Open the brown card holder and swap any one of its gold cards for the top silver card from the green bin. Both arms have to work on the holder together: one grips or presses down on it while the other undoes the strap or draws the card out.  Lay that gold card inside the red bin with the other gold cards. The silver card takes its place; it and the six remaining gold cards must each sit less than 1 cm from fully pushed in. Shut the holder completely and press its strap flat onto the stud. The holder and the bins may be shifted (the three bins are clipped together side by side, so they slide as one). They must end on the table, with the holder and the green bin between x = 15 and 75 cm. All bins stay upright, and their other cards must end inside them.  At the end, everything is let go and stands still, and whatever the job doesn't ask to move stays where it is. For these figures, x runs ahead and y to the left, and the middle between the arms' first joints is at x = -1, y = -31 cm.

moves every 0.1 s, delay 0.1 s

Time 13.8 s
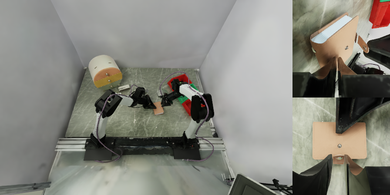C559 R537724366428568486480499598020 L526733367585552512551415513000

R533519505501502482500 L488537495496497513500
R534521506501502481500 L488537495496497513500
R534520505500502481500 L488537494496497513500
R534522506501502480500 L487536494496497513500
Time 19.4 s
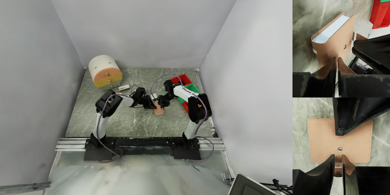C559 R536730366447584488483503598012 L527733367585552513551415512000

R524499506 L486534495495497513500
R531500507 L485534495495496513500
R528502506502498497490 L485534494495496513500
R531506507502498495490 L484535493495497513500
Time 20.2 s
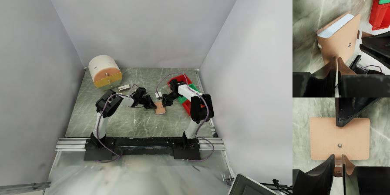C559 R541728367439579489482500598012 L527733368584552514551414511000

R531515505500499490490 L483534491493497512500
R532517505500499490490 L483534491493497512500
R533518506500499489490 L483534491493498512500
R534520505500500489490 L483534491493498512500
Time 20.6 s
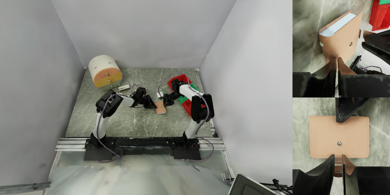C559 R542728368438578489481499598012 L528733368584552515551414510000

R533521505499500489490 L483533490493498512500
R530521504499500489490 L483533489492498512500
R522519502498499491490 L488522490493499508500
R511517498497497494490 L492511494497499505500
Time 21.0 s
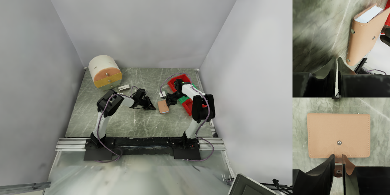C559 R550729370444582493485498599012 L525739367581557514556418514000

R507515497497496496490 L492511494497499505500
R506515497496497497490 L492511494497499505500
R505515496496497497490 L492511494497499505500
R505514496496498497490 L492511494497499505500
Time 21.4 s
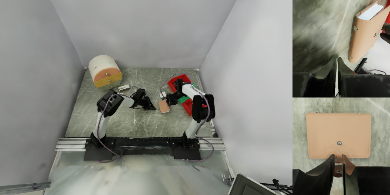C559 R551730370445583492483498599012 L525739367581557514556418514000

R504509497497498498490 L492511494497499505500
R503507497498499498490 L492511494497499505500
R503507497497499498490 L492511494497499505500
R503507497 L492511494497499505500
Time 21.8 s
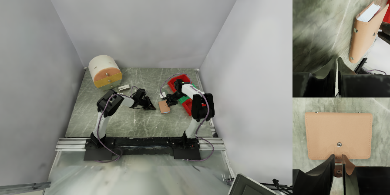C559 R551731370446583491482499598012 L525739367581557514556418514000

R503507498 L492511494497499505500
R503507497 L492511494497499505500
R503507497 L492511494497499505500
R502507497 L492511494497499505500
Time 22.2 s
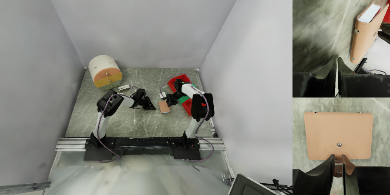C559 R551731370446584490481500598012 L525739367581557514556418514000

R502507497 L492511495497499505500
R501502499 L495506497498500503500
R500498500 L499500500500500500500
R500498500 L496488499
L494475499
L495464500502502498500
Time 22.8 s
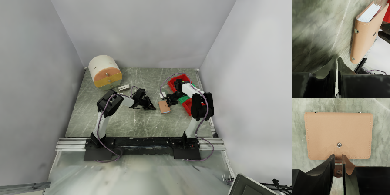C559 R551731370446584489481501598012 L525739367581558514556418515000

L498454501504504495500
R493499498 L501455503505504493500
R486499496 L505456507506503491500
R479499495 L507456509507503490500
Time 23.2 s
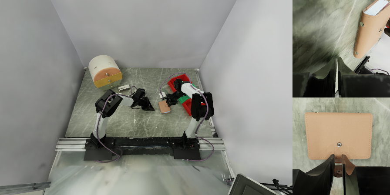C559 R551731370449585488480501598012 L522739365577562511560422517000

R473498494 L508456509507502490500
R470497493500502504490 L508456509507502490500
R470497494500502505490 L508456509507502490500
R476497495500503506490 L509457510508502489500
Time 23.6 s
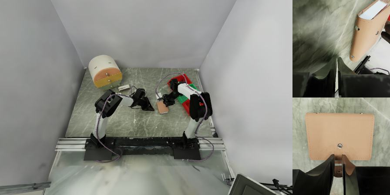C559 R546731369452587487479503598012 L522739365577563511561423518000

R482497496501503506490 L511459510508502489500
R482497495501502506490 L510468508507502491500
R481497494500501506490 L509479506505502493500
R479497493500501507490 L506490504503501496500
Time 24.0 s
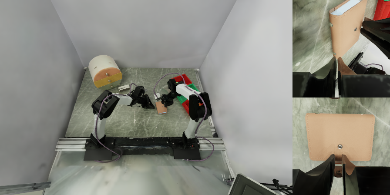C559 R544731368452587488481503598012 L523730367581557513556418513000

R478497493500501507490 L503497502
R479497493500501507490 L501501501
R481496494500501507490 L501502501
R483496494500500508490 L500502501
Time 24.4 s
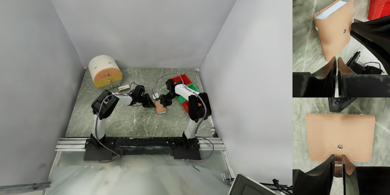C559 R541732368453588488482503598012 L524728367583554513553416510000

R485496494500500508490 L500503500
R486496494500500508490 L500503500
R486496494500500508490 L500503500
R486496494500500508490 L500503500
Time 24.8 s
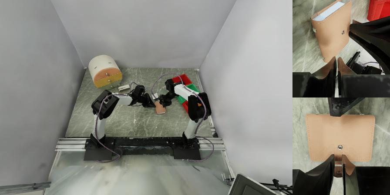C559 R541732368453588489482503598012 L524728367583554513553416510000

R487496495500500508490 L500503500
R487497495499500507490 L500503500
R490497496499500506490 L500503500
R494497497499500504490 L500503500
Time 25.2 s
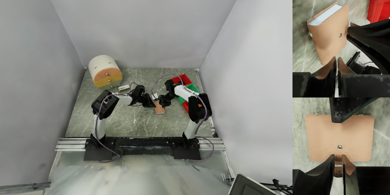C559 R538731367449586490482501598012 L525728367583554513553416510000

R498498498 L500503500
L499503500
R503499501 L499503500
R504499502 L499503500
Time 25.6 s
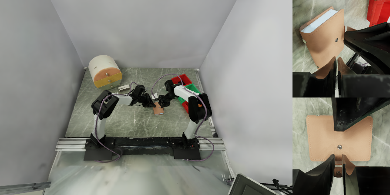C559 R536731366446583488481502598012 L525727368583554513553416510000

R505499503 L499503500
R504499503 L499503500
R504499503 L499503499
R504499503 L499503499
R504499502 L499503500
R504499503 L499503500
R504499502 L499503500
R504499502 L499503500
R503499502 L499503499
R502499502 L500503499
R501499502 L500502499
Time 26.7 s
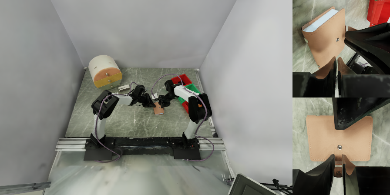C559 R537731366447584489482502598012 L525728368583554514553416510000

R501499502
R500499502
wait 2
R499499501500500500514 L505509499
R499499501500500500511 L510517499499500501500
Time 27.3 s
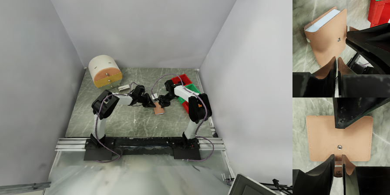C559 R537731366447584489482502598012 L524728368583554513553416511000

R499499501500500500510 L509516500
R494498499 L507513501500500501500
R488497497 L505507500501500501500
R489497498 L504507499
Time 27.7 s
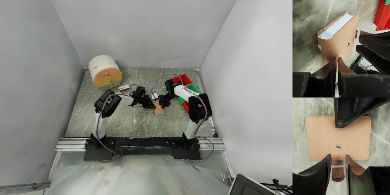C559 R537730367447584489482501598023 L525734368581557512555418514000

R490497498 L502512498500500503500
R494498499 L501516497499499504500
R496499499 L499519496499499504500
R496499499 L499519495499499504500
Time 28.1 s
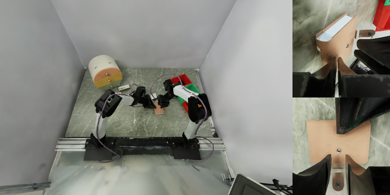C559 R535730366448584489481502598023 L526734368581557513555418514000

R496499499 L498521495498499505500
R496500500 L497525494498499506500
R497500500 L495527493497499507500
L495530492497499508500
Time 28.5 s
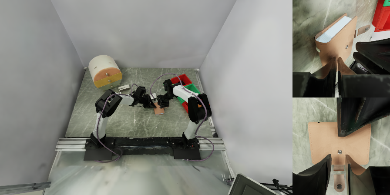C559 R534730366448584488482502598023 L526734369582556513554417514000

L494531492497499508500
L494530492497499509500
L493530492496499509500
L493530492496499509500
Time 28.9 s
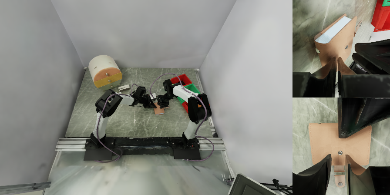C559 R534730366448584488482502598023 L526734369582555513554417514000

L493530492496499509500
L492531491496499509500
L492531491496499509500
L492530491496499509500
L492530491496499509500
R506498500496506500500 L494522494497499507500
R511496500492513501500 L497513496499499504500
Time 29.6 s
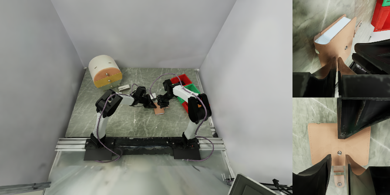C559 R534730366447584489482502598023 L527734369583555513553417514000

R516493500488519501500 L497504498499500502500
R519491500485523502500 L497495499500500501500
R517490498483525503500 L488485497502501502500
R512491495482525504500 L479475495503502503500
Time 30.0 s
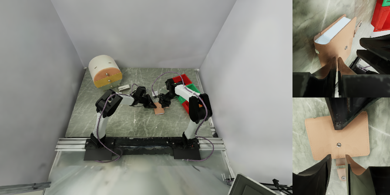C559 R539728368446584492501510599023 L527734369583555513553417514000

R507493492482523504500 L465473492503502502500
R504494492483521504500 L454473492504502500500
R502495492485519504500 L450478490504502498500
R502496493486519504500 L451483486503503497500
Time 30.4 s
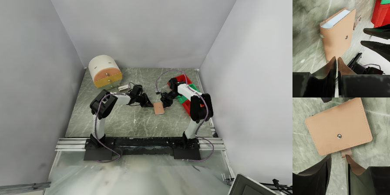C559 R541727367444582492520523595023 L516728369580557515556418515000

R503496494486519504500 L454485482502505497500
R503497494486518504500 L456483481503506496500
R503498494486518505500 L456481483504506495500
R502499493486518505500 L455481482504506495500
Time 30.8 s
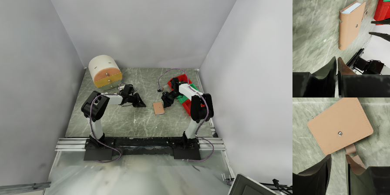C559 R542727366442582494534531589023 L503727368580557516555418516000

R502499493486518505500 L456483480503507495500
R501501491486518504500 L457484479502507495500
R501502490486517504500 L460485478502507495500
R501503490487516504500 L464487476502507495500
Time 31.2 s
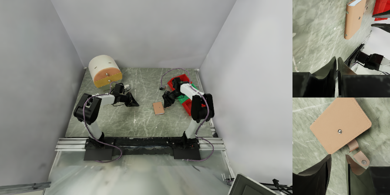C559 R543726366440580495548540578023 L487723367582555518553417515000

R501502492489514504500 L471489476502508495500
R502501493488517504500 L483491478501508495500
R502501492486520505500 L493492480501507496500
R502502491484523505500 L499492482501506496500
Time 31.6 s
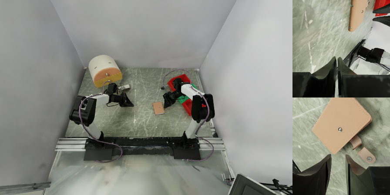C559 R544726365439580497558547566023 L480722365582554517553416514000

R502503491483525505500 L501492485501505496500
R502503492482526505500 L501492486501505496500
R501503492482526505500 L501492486501505496500
R501503493483526505500 L500493488501504496500
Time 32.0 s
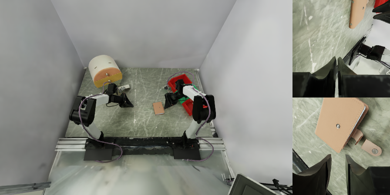C559 R545727364438579500569555547023 L480722364583553515552416513000

R500504493483526505500 L500495492501503497500
R498506493486521505500 L500497497
R496508495490515504500
R495509495493510504500
